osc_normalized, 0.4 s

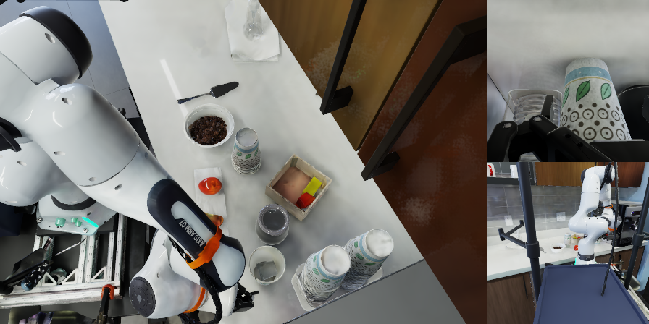R 421 -241 75, 56 21 -80, -34 94 0, 86. Camera 396 -418 1049, 3 45 -89, 100 -7 0

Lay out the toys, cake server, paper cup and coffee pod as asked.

[0.108, 0.038, -0.016, 0.000, 0.000, 0.000, -0.94]
